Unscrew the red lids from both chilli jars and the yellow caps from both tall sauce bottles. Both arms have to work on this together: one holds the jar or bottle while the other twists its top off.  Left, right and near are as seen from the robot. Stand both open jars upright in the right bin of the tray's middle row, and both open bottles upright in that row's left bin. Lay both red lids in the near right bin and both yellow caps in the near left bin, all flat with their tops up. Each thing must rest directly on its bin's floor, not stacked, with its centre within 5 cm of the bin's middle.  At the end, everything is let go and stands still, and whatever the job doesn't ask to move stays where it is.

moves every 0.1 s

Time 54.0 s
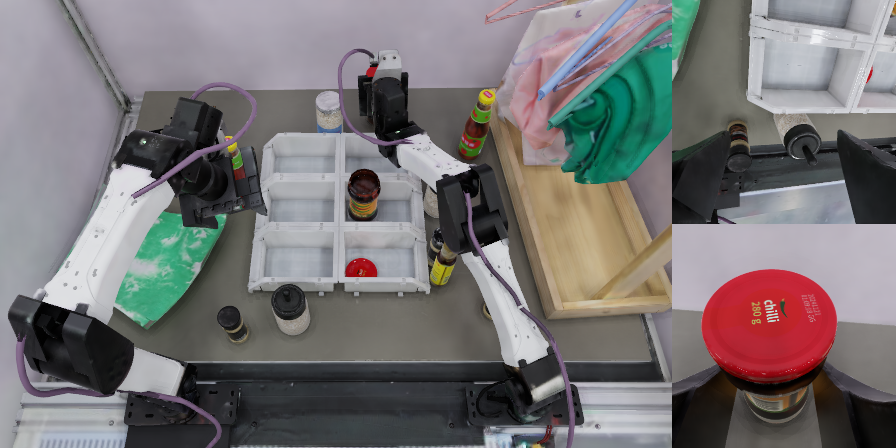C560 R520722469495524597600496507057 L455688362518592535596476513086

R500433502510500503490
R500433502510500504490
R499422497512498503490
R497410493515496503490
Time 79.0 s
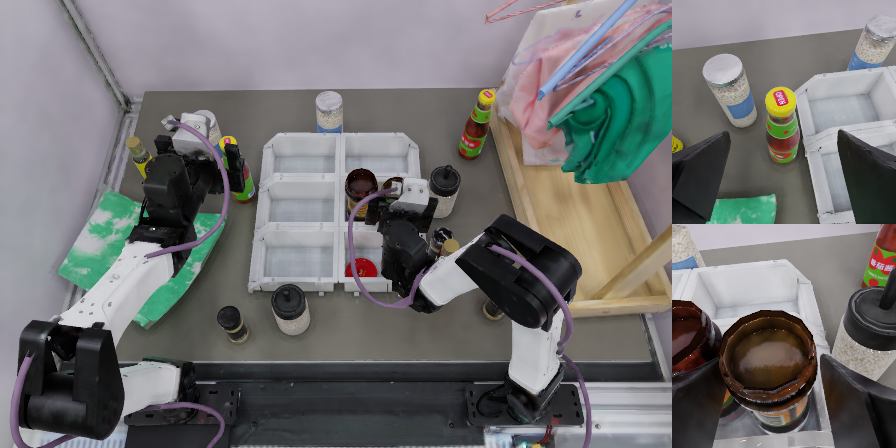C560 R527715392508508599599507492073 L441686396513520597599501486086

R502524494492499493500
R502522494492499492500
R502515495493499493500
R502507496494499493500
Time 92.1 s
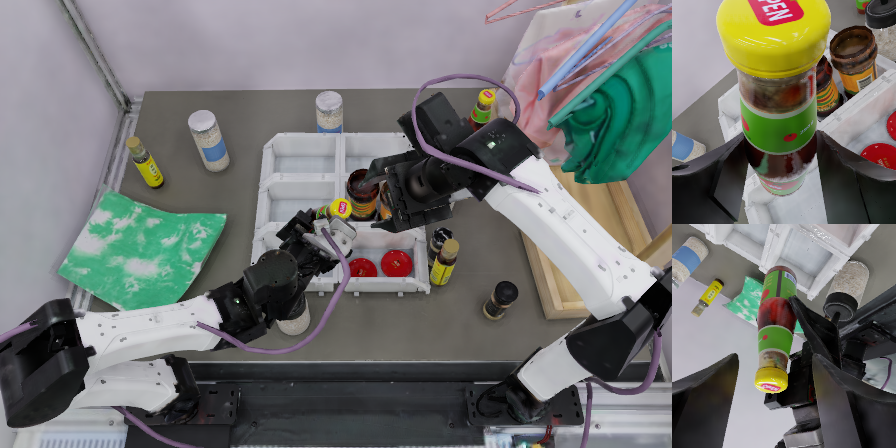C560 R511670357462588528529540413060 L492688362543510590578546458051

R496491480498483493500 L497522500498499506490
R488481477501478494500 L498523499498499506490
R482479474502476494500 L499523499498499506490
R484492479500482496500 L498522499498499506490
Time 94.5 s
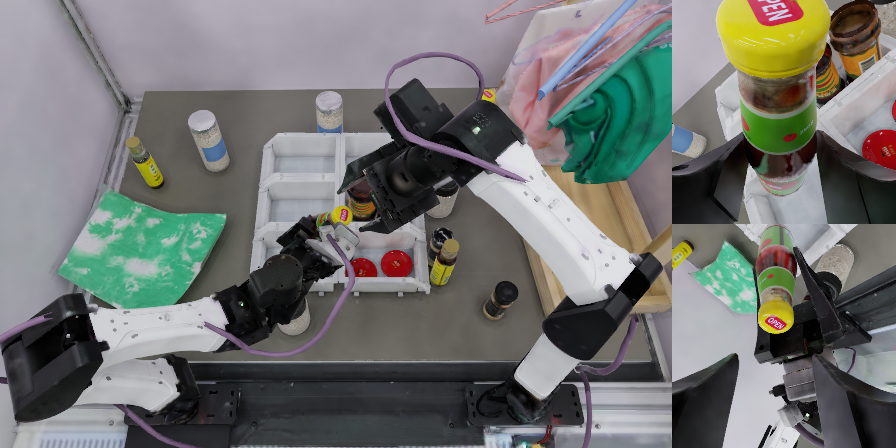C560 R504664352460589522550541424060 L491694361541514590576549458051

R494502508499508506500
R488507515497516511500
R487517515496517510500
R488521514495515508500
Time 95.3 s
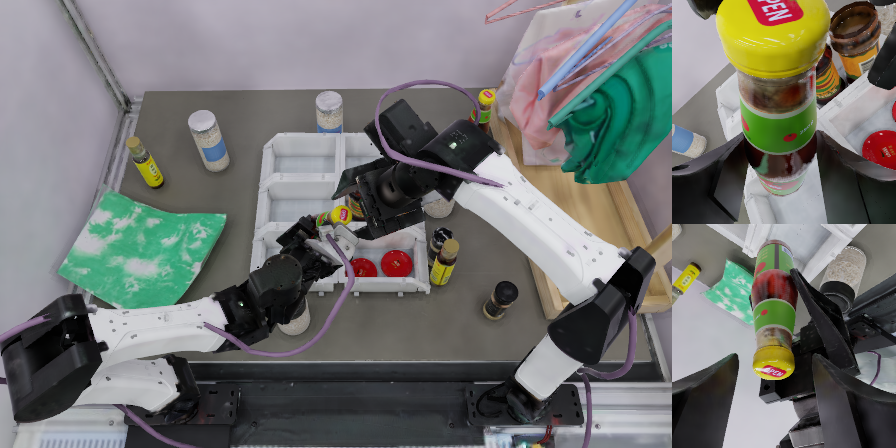C560 R500675355459589521537537415060 L491693361541514590576549458051

R498499502501502503500
R499500501500502502500
R500499500500502502500
R500499500500502502500
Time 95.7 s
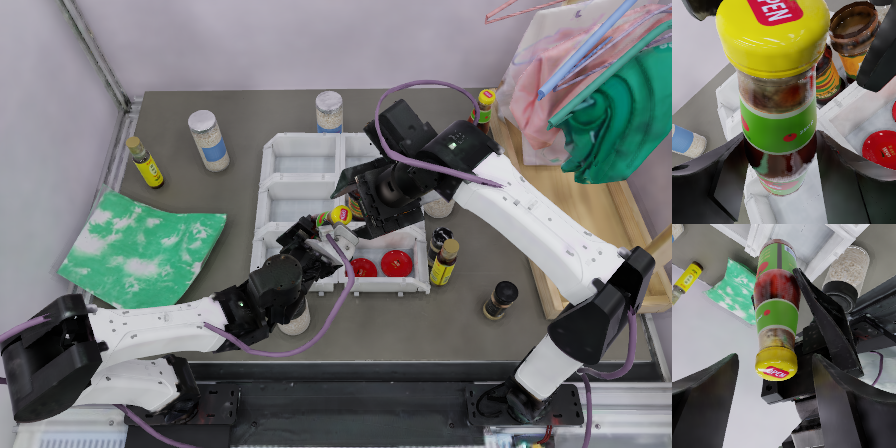C560 R500675355459589522537538415060 L491693361541514590576549458051

R500499500500502502460
R500498500500502502460
R500497500501501501460
R500498501501501501469
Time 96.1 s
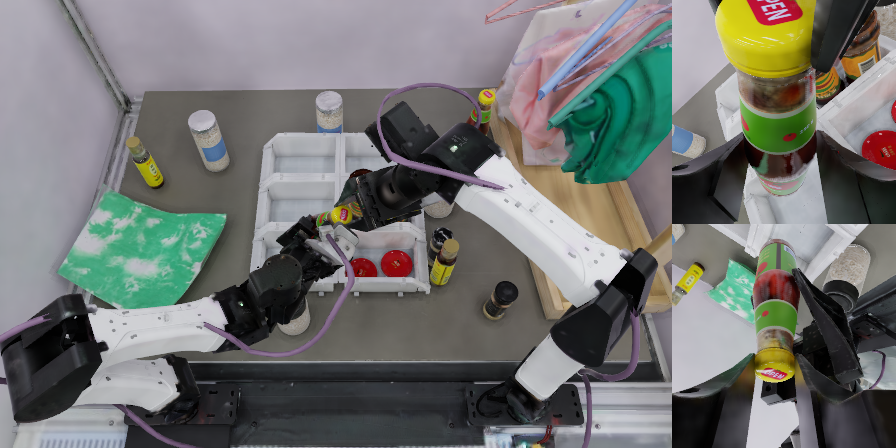C560 R500675355458588522535538414031 L491693361541514590576549457051

R500498501501500501469
R500498501501500501469
R499497501504493498490
R499497502508485496490
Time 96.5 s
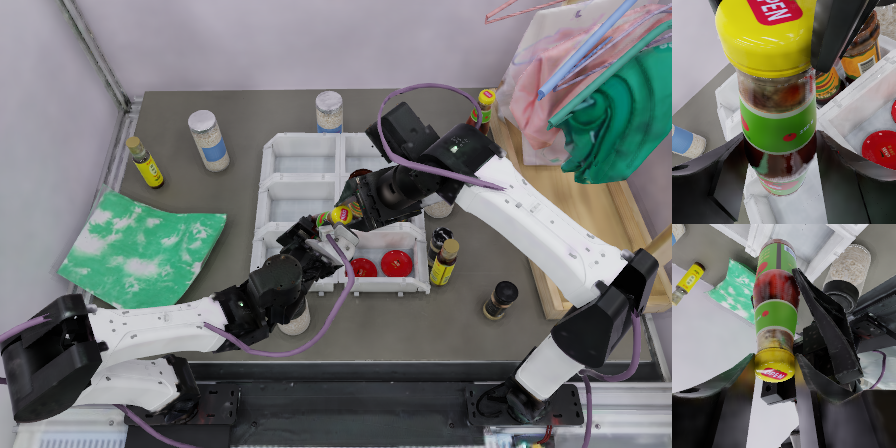C560 R500675355458588522536538415031 L491693361541514590576549457051

R499496502514473493490
R499495503519462490490
R498495503524451486490
R498496502528444484490
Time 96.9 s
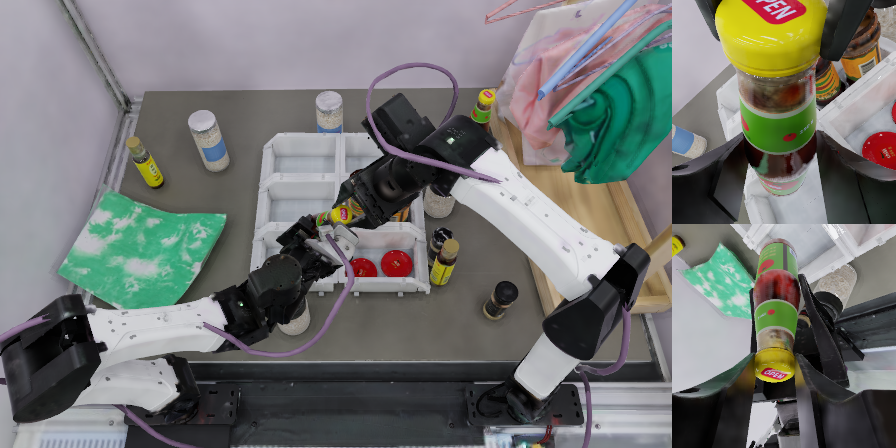C560 R500674355458588523561546435031 L491693361541514590576549458051

R498496502530439483490
R499496501531437482490 L500503500
R499497500529439482490 L500503500
R499498499528443483490 L500504500
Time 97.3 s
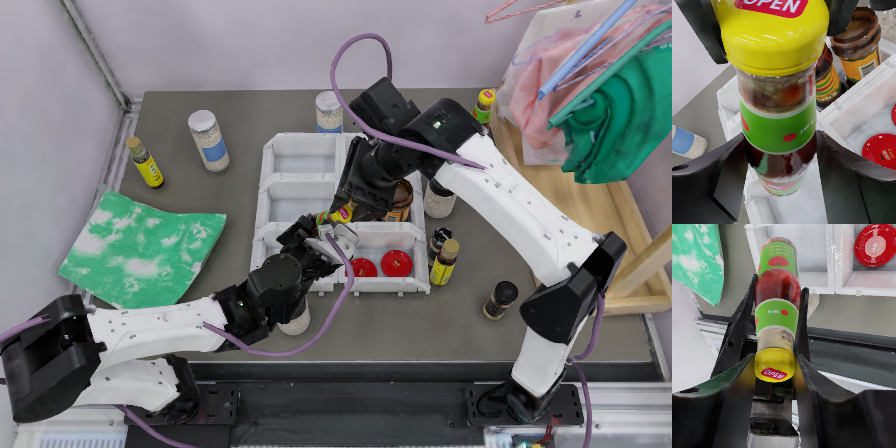C560 R499673356458588522588545489031 L491692362541513590577548458051

R500498498524451485490 L500504499
R501499498521458487490 L500504499
R508494494512470489490 L500504499
R514491490506480490490 L500503500
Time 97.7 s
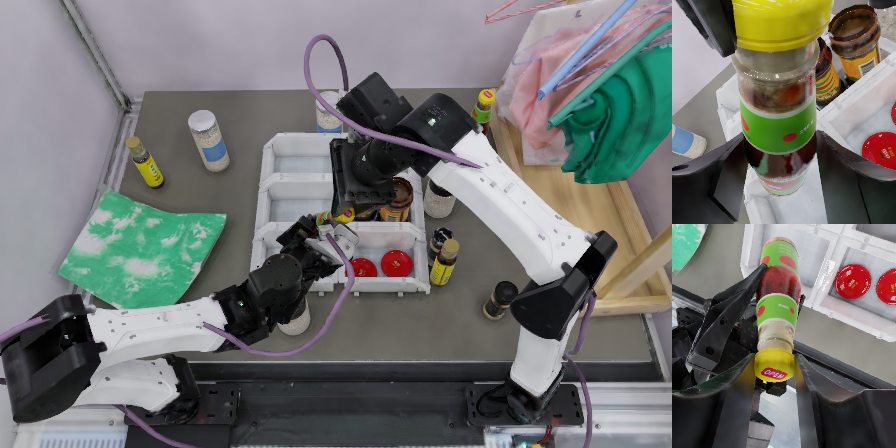C560 R499670355457587524589537528031 L491693361541514590576549458051

R512488492503488493490 L500502500
R509489495502493495490
R505496497501495496490
R502502499500496496490
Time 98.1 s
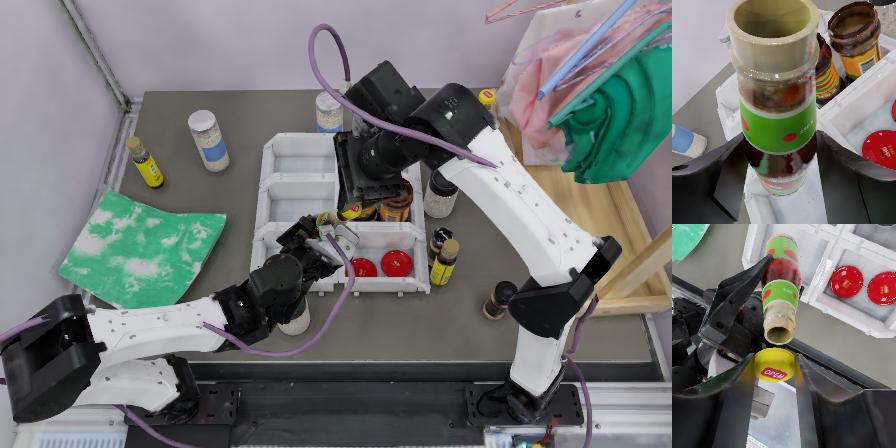C560 R502665353455586525587535534031 L491693361541515590576549457051

R501507499499496495490
R501508500499496495490
R500507500499496495490
R499507501499496496490
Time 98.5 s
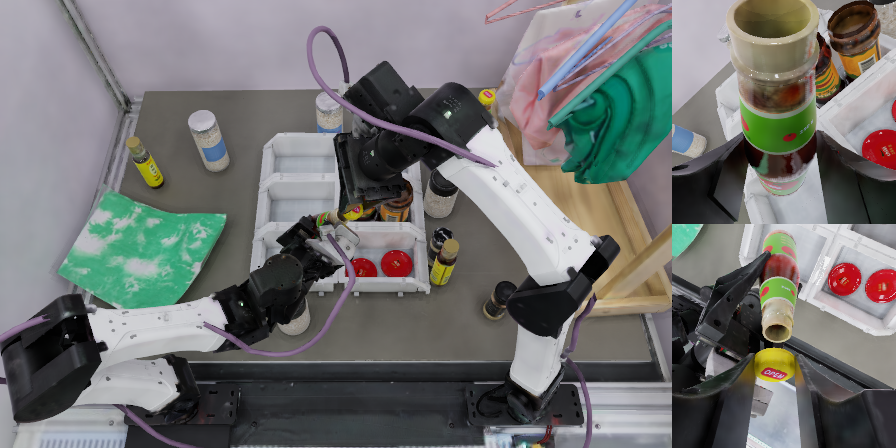C560 R502665353457587524587534534031 L491693361541515590576549457051

R499506501499497497490
R500504499500498498490
hold
hold
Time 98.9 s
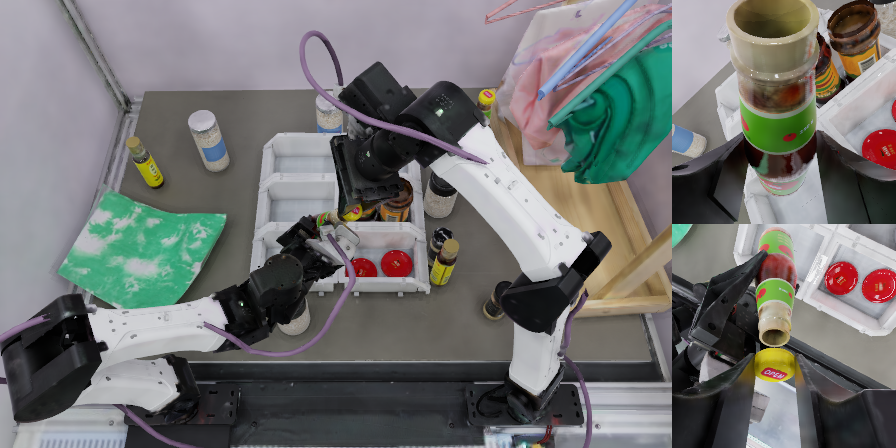C560 R502667354458588522587532536031 L491693361541515590576549457051

hold
hold
hold
hold
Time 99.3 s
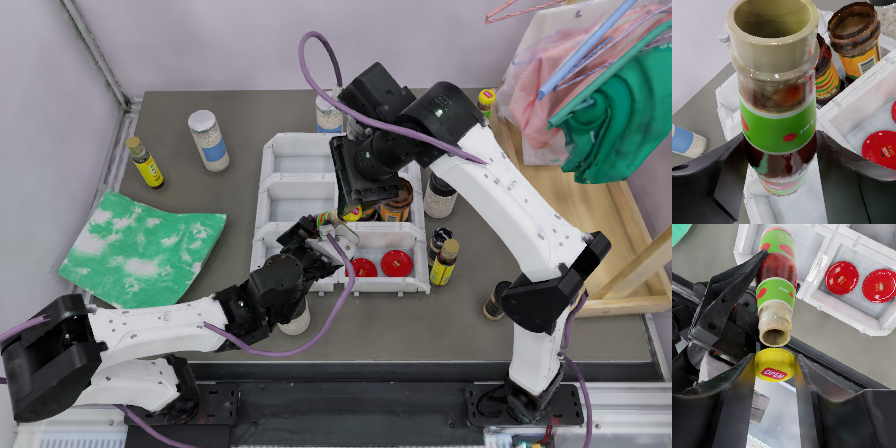C560 R502667353458588522587532537031 L491693361541514590576549457051

hold
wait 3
L495499500497502500490
L490497501494505499490
R508496506500501499490 L481486512492505492490
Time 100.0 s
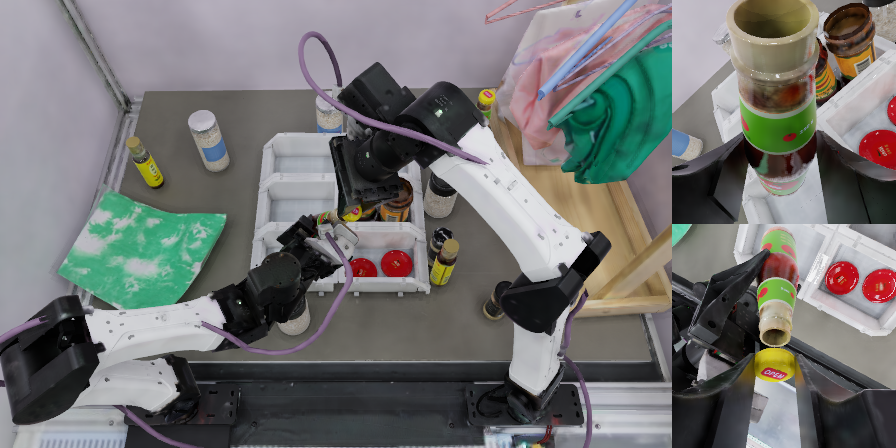C560 R502667353458588522587532537031 L491693362544516589576547454051

R516494511499501498490 L473475522490503486490
R515496522502509497490 L475473539489500479490
R511503531504517495490 L485474549488499474490
R499529532505528490490 L493478556489499472490
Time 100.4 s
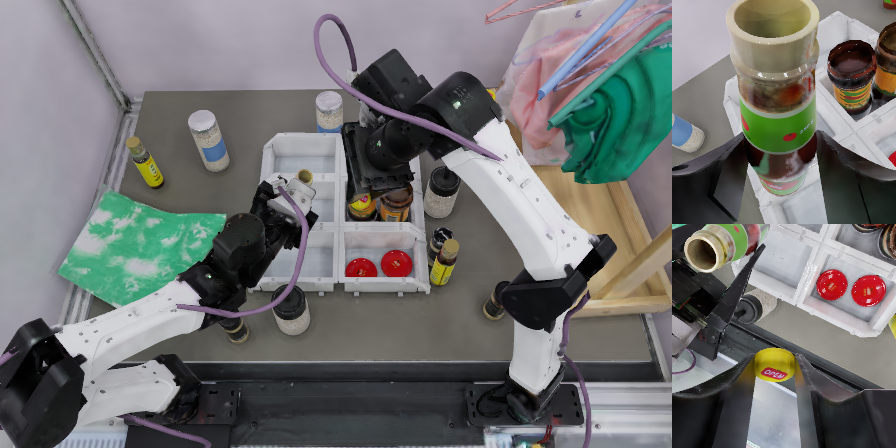C560 R505664357460587529590531531031 L478689375539517591586529458051

R487547530505537486490 L496482558489499471490
R478563523505540482490 L492490547492499473490
R474570518506541480490 L487490539495498474490
R477567517505537480490 L486489526499498480490
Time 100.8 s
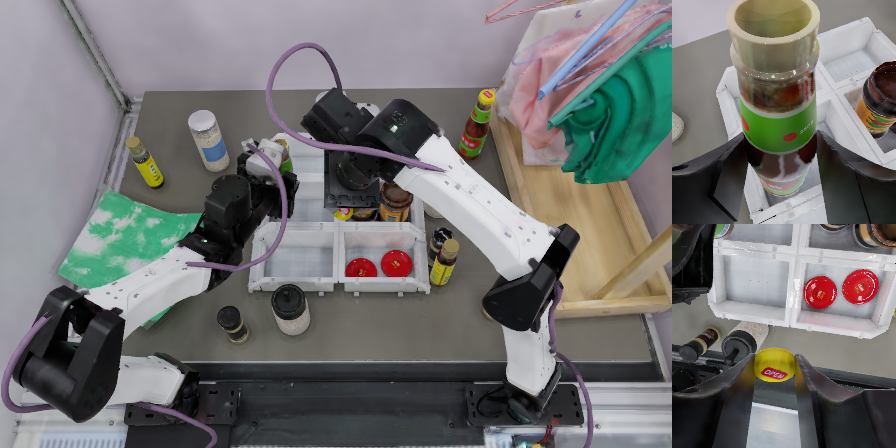C560 R498679360485591540599515504031 L471695390535523591593506463051

R483562515505533481490 L488488519501497486490
R489543513504524486490 L496484511504499490490
R492522510505516491490 L502481507505501493490
R499506508505510495490 L506481504505502494490
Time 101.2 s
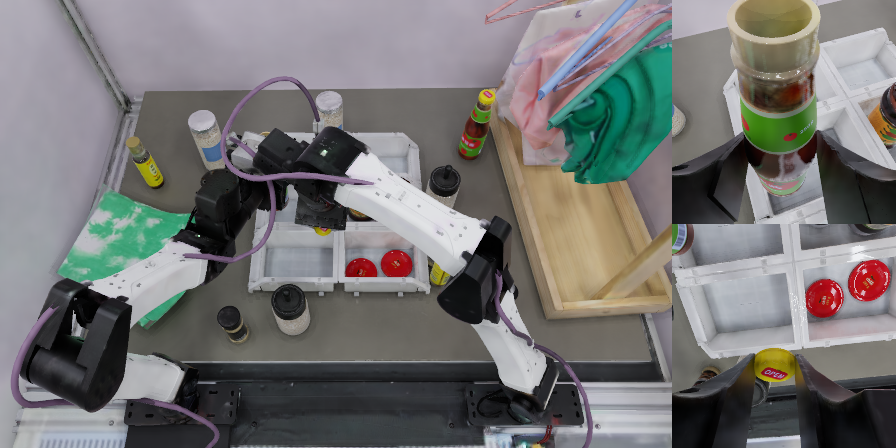C560 R491692361503591542599504485031 L467695393533522592594500466051

R505501506504506496490 L506483503504502495490
R508504505502505495490 L506484503504502495490
R509506505501504495490 L504484503504501495490
R508506504501503495490 L504485503504501496490
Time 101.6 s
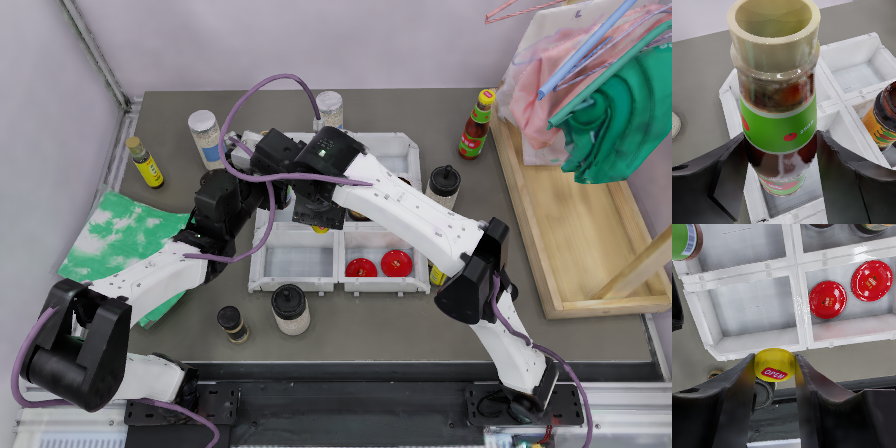C560 R490692362504590544598504483031 L468694393535520592594498465051

R508505504501503495490 L503487503503501497490
R507505504501502495490 L502489502503500498490
R505505503501502496490 L501491502
R503505503 L501492502
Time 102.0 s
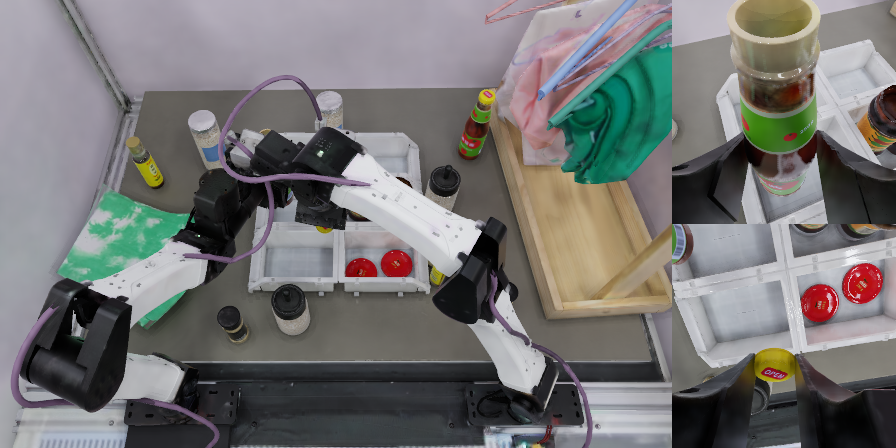C560 R492693362508589545598501481031 L468693393536518592593497464051

R501502502 L500493502
L499495502
L499497501
L498499500
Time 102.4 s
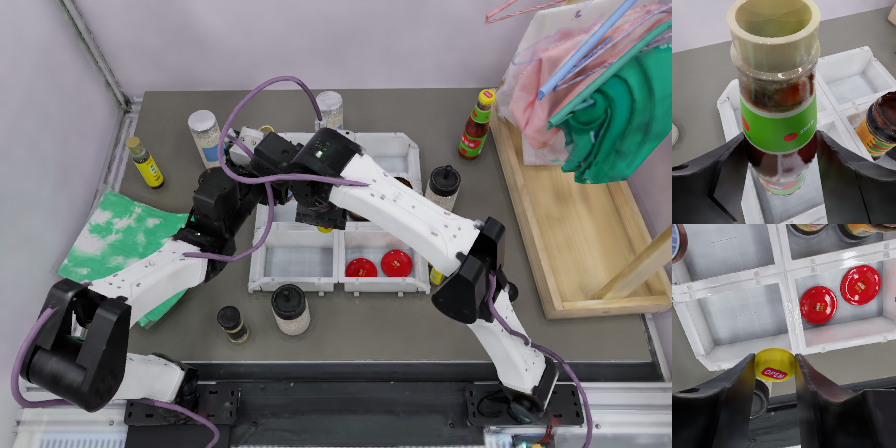C560 R492693363509589545598500481031 L469691394536516592593497464051

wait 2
L500505503502499500490
L501509506505499499490
L501522506506499499490
L501538503504499499490
L499555497
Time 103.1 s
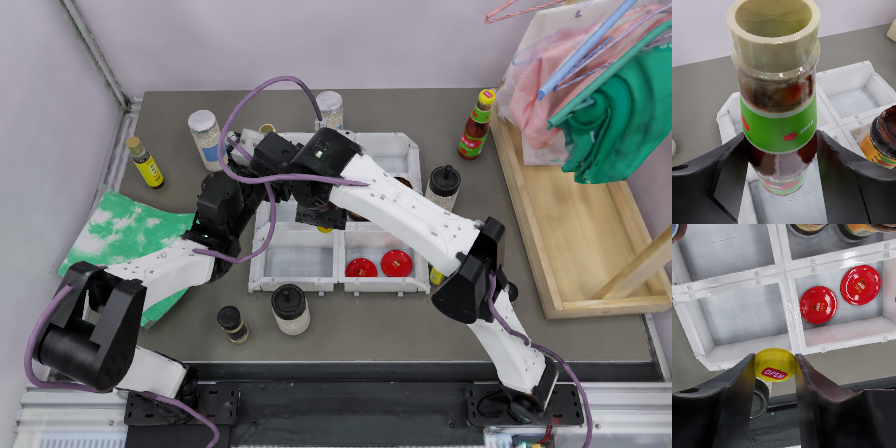C560 R492693363509589545598500481031 L469694397535509593594497465051

L498563494497500502490
L498555492497500502490
L498544492498500502490
L497532492
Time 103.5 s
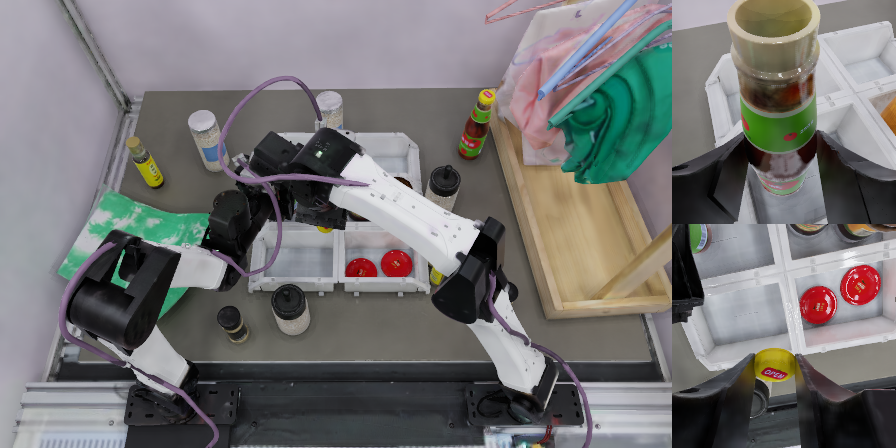C560 R492693363509589545598500481031 L469709397535514593594497465051

L497528492500500501490
L497530490498501502490
L496534488495501503490
L496530488495501503490
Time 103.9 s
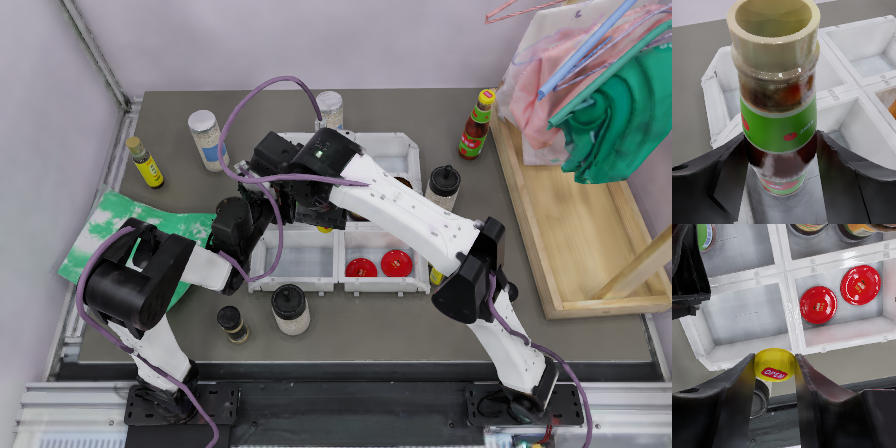C560 R492693363509589545598500481031 L469714397535512593594497465051

L495525488495500503490
L495520489496500502490
L495518489496500502490
L496519489496500502518
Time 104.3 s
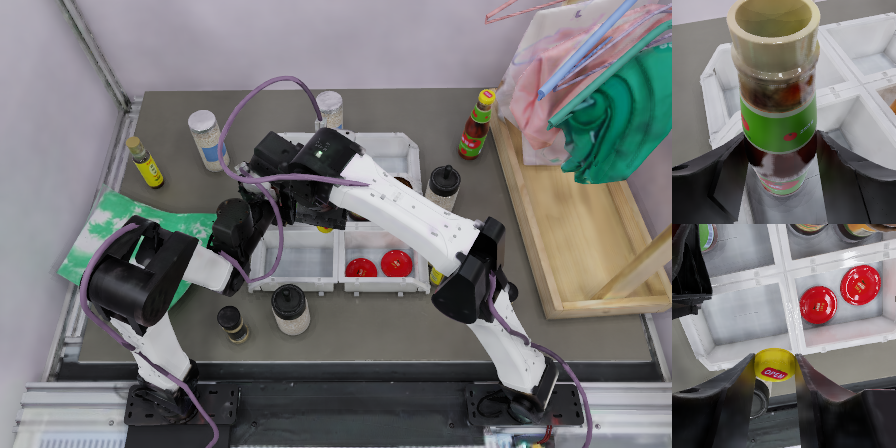C560 R492693363509589545598500481031 L469714397535512593594497465051

L495520488495500503518
L496520489495500503518
L496528489491501504500
L496535489488501506500
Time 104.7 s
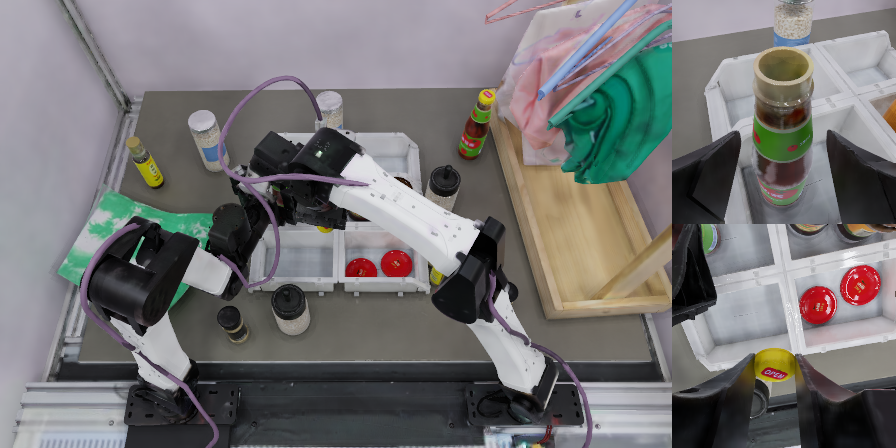C560 R492693363509589545598500480031 L469711396535505594594496465069

L497533492488501506500
L498529494489500505500
L497522495490500505518
L497514496491500504518
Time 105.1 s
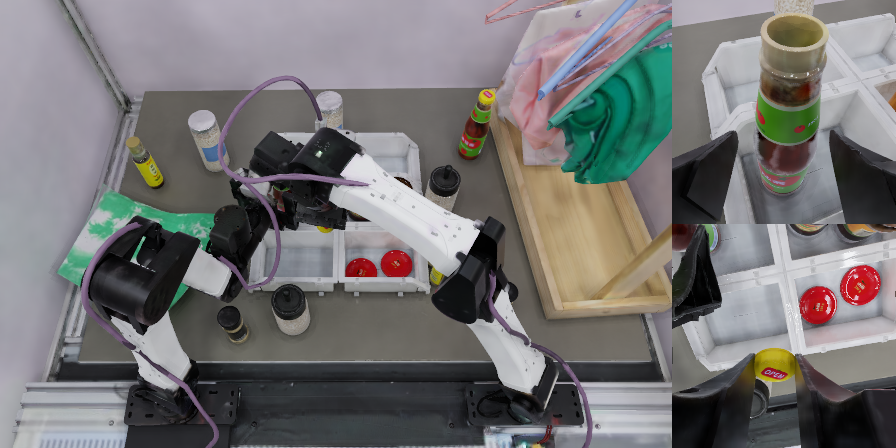C560 R492693363509589545598500480031 L469715395535511593594497465079

L497509497493500504513
L498503498496500502500
L499497499
L500495500
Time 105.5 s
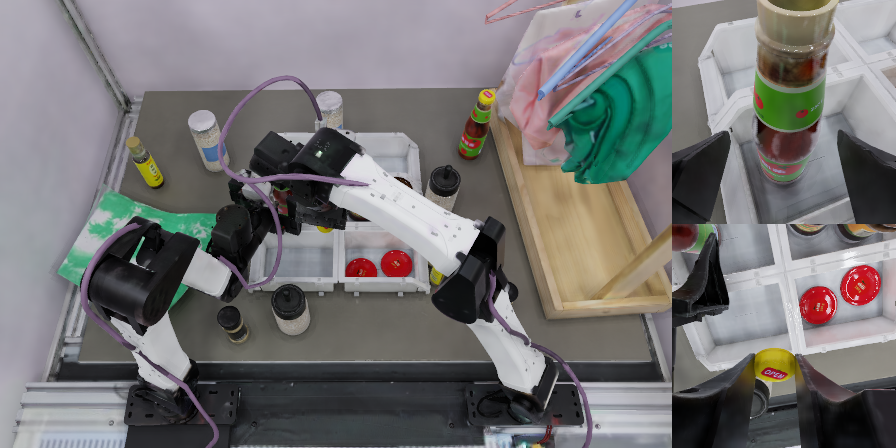C560 R492693363509589545598500480031 L468718394535516593594497465086

L499495500
L500495500
L500494500
L501495500
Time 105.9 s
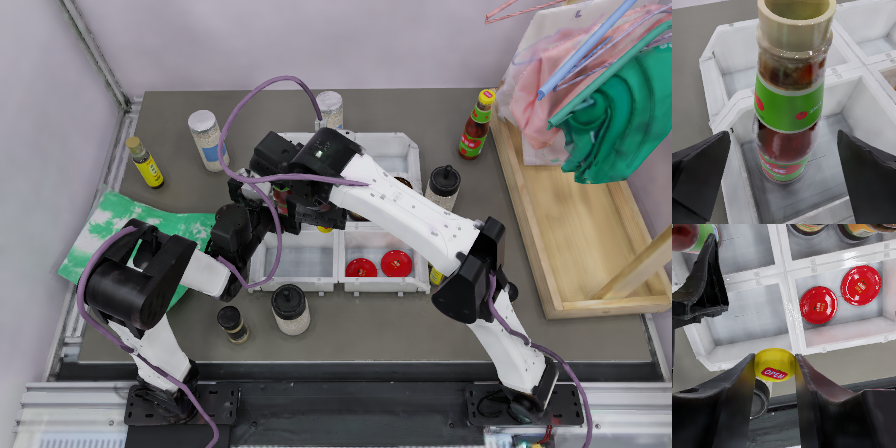C560 R492693363509589545598500480031 L468717394535516593594497466086

L500498501
L500500501
hold
hold
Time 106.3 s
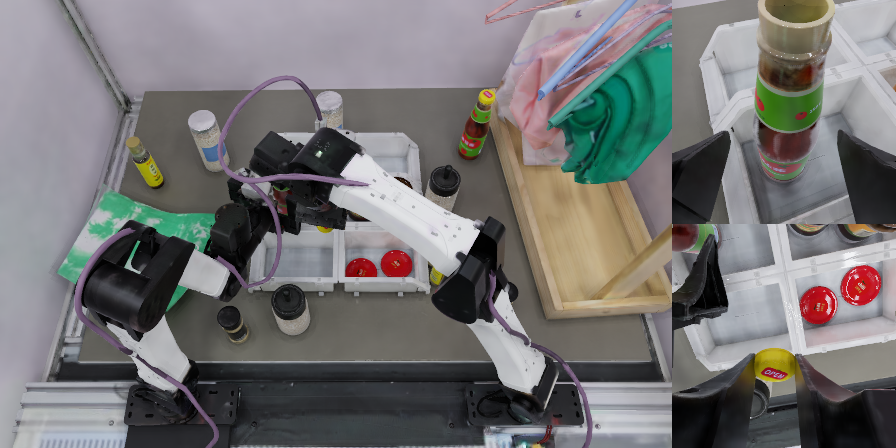C560 R492693363509589545598500480031 L468717394535516592594497465086

L502499501
L501499501
L497497491499500501500
L493494482
L488495470495500502500
L484500462492500503500
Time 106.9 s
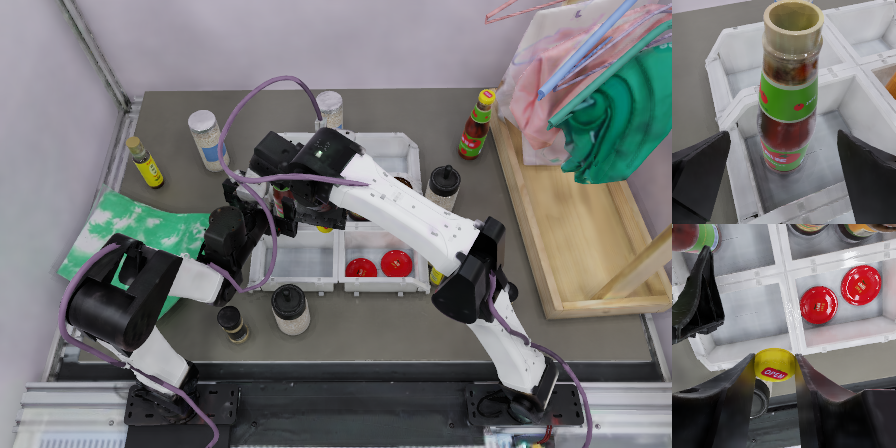C560 R492693363509589545598500480031 L466713390535516593594497465086

L482498458486499504500
L481497455481499505500
L481494459473496503500
L482497464465493500500
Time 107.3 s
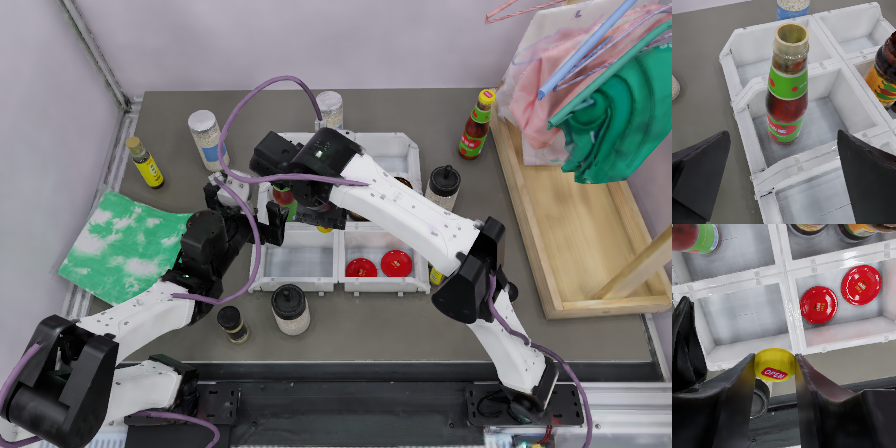C560 R492693363509589545598500481031 L462701379534522592594495466086

L483500471455490498500
L482504471448487497500
L478504469442484496474
L476501466438483495474
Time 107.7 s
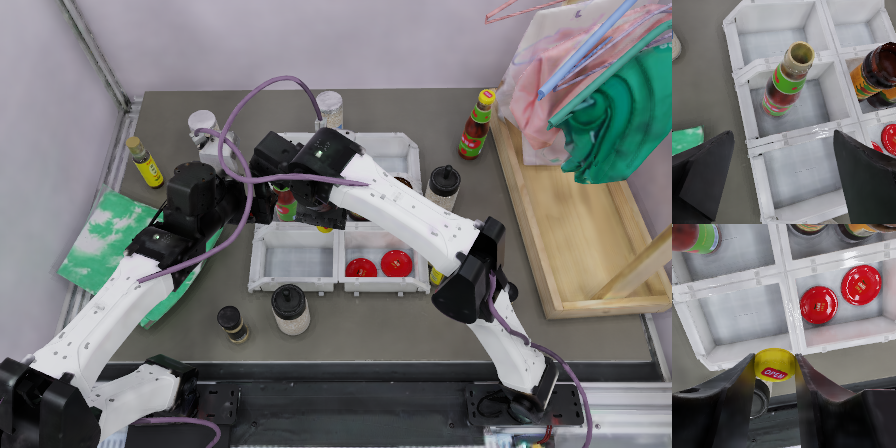C560 R492693363509589545598500480031 L459688377528549582596480480071

L476503478439480493480
L476503487441478492500
R490511503500499502490 L481506497450478492500
R480521506501499503490 L485503503458479493500
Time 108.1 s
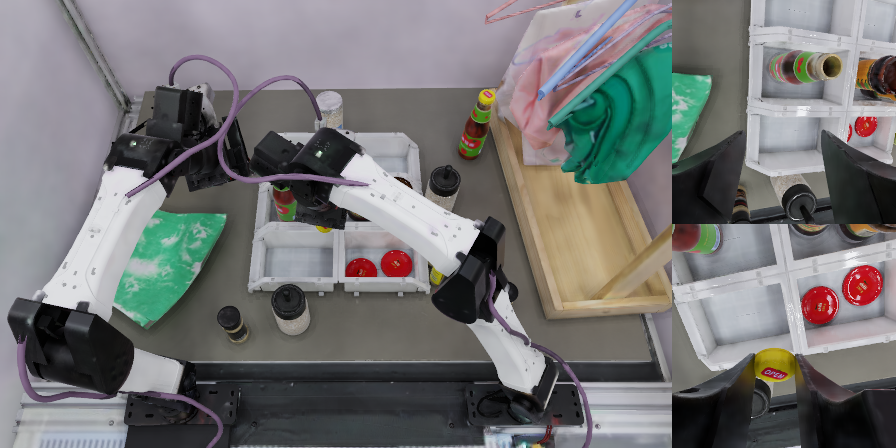C560 R491693363507589546598502481031 L452682382519579559595469510060

R468541506500499503490 L491500505472485494500
R461559504499498501490 L494494509484489495500
R462568501498497500490 L496499502490493497500
R465568498499497501490 L498503498493496498500
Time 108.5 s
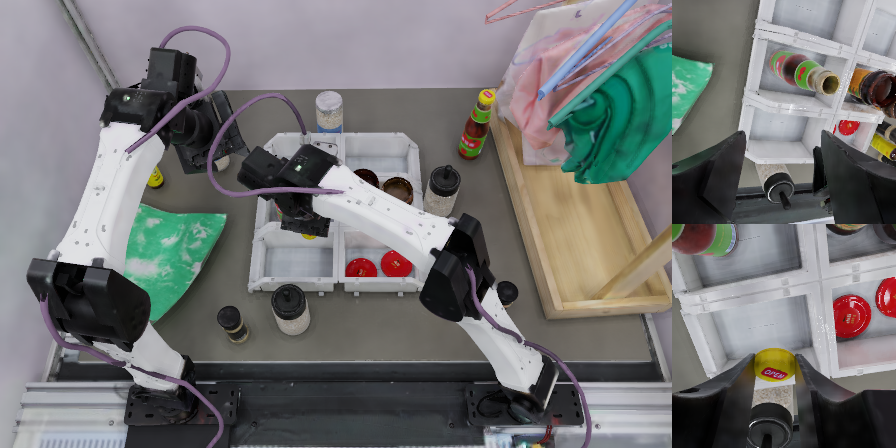C560 R483708366507589545598502482031 L450678386518584551592467523060

R475560497500497502490 L499508495493497499500
R483553499502498504490 L500510496493498499500
R491551499501499503490 L499509498494497499500
R495548498501499501490 L499509499495498499500
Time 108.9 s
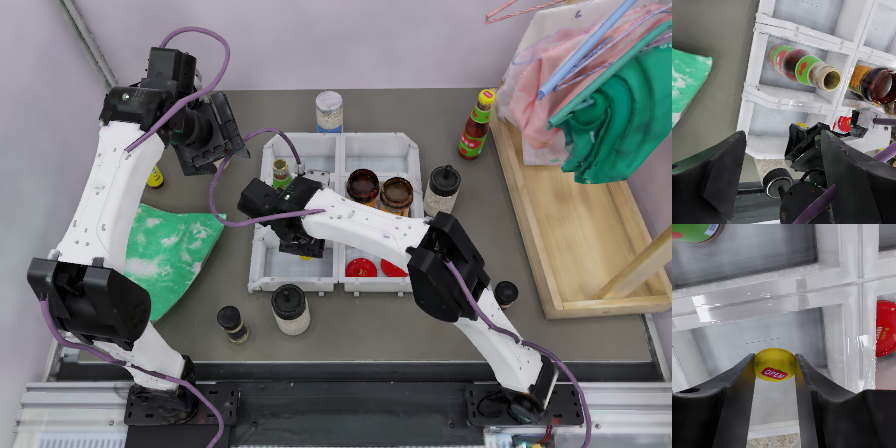C560 R481726364508590543598500483031 L450678385518586548591467525060

R496534499501499502490 L499508500496498500500
R497527499501499501490 L500505499497499500500
R502525497500499499490 L500502499
R505524495498499497490
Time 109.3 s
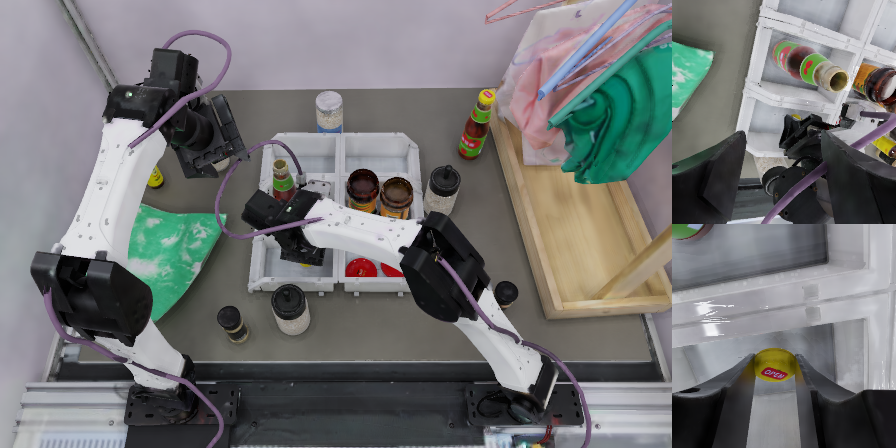C560 R481733365506590544598502483031 L450680385517587545591468527060

R506519495498499497490
R505515495498499497490
R505513496499499497514
R505511496499499497513
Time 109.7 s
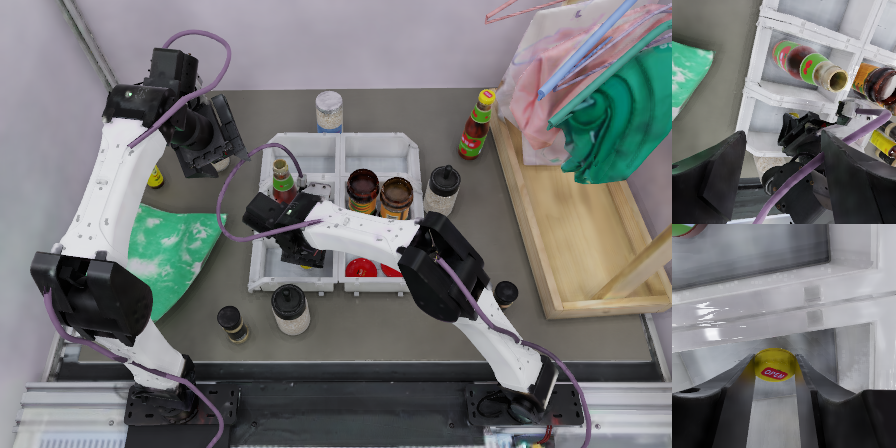C560 R481735364506590544598502483037 L450680385517587545591468527060

R505511496498499497512
R506511495498499497500
R506510496498499497500
R505508496499499497500
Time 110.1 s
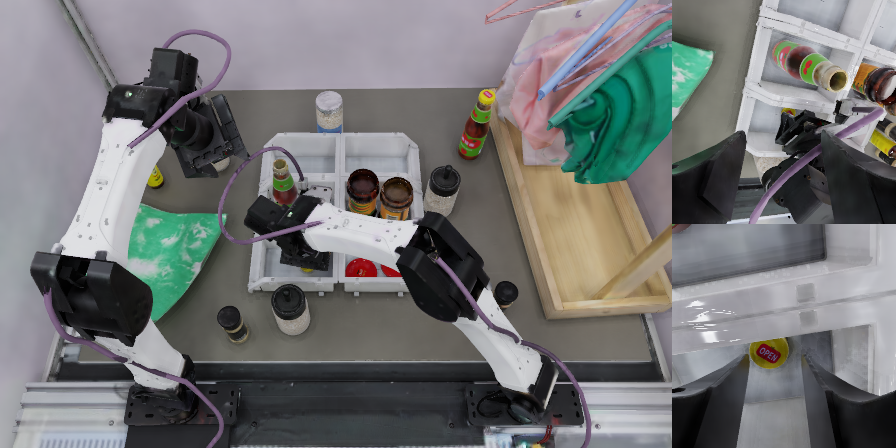C560 R482737364507590543599500483043 L450680385517587545591468527060

R502504498
R501502499
R501501499
hold
